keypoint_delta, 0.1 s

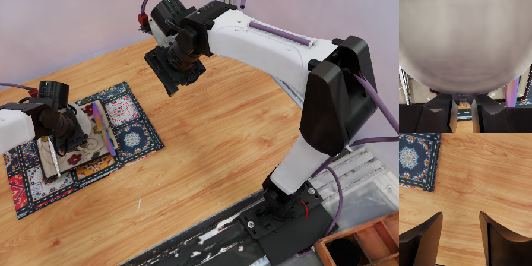R -74 530 502, -37 83 42, 74 0 67, 49. L -348 667 424, -16 87 47, 89 -7 44, 15. Camera 721, -3 83 56, 100 4 0

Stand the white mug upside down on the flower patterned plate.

R500500500496500497503500503 L497512494476508478503503491
